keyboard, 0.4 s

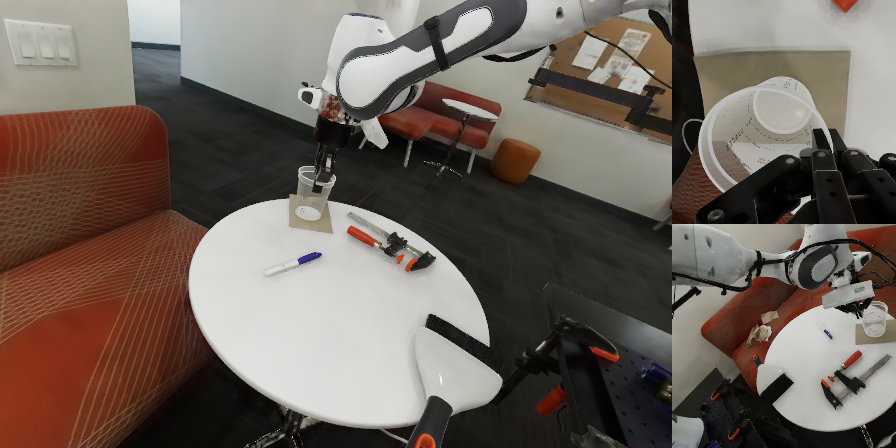R 40 321 683, -1 100 10, 12 10 -99, 6. Camera 424, 13 51 85, 97 -25 0

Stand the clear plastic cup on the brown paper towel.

> d2 r10 s1 z50
